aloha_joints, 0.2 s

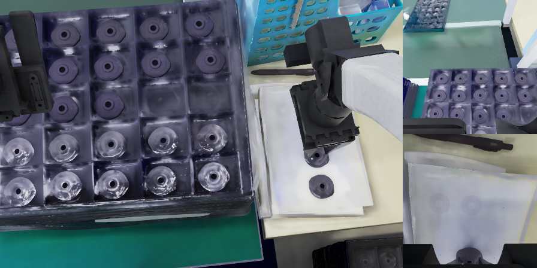R joints 3 111 60 -36 0 0, 283 -194 55, 5 0 -100, 6 -100 0, 26. L joints -1 71 72 -41 -1 1, 337 211 334, 77 1 -64, -1 -100 -3, 73. Camera 97 19 848, 29 -3 -96, -11 -99 0
[-0.009, 1.243, 1.264, -0.717, -0.020, 0.020, 0.98, 0.059, 1.944, 1.048, -0.626, 0.001, -0.003, 0.36]

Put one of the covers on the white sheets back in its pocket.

[-0.009, 1.243, 1.264, -0.717, -0.020, 0.020, 0.98, 0.059, 1.946, 1.029, -0.622, 0.001, -0.003, 0.35]
